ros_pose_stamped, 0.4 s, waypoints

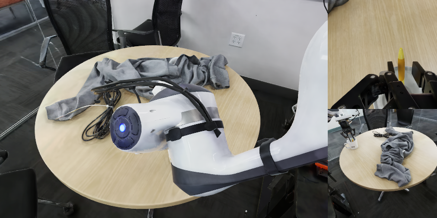R 523 196 106, -10 -68 -72, -99 15 -1, 34. Camera 410 588 604, 31 -63 -71, -90 -44 0
pose: {position: {x: 0.5226, y: 0.1956, z: 0.1062}, orientation: {x: 0.602, y: -0.706, z: 0.244, w: 0.281}}
gripper: {position: 0.0337}

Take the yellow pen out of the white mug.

pose: {position: {x: 0.5255, y: 0.2305, z: 0.1387}, orientation: {x: 0.604, y: -0.711, z: 0.231, w: 0.276}}
gripper: {position: 0.0417}
